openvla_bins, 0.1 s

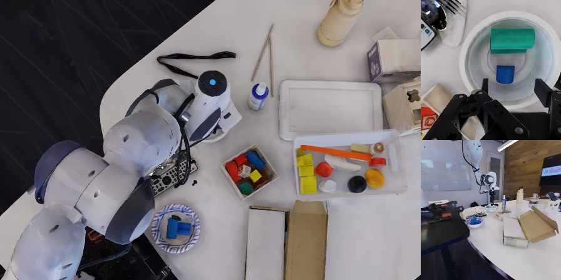R 10 -70 1378, 0 19 98, 10 -98 19, 67. Camera 1428, 0 -19 -98

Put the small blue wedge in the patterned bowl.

129 128 129 128 129 128 189
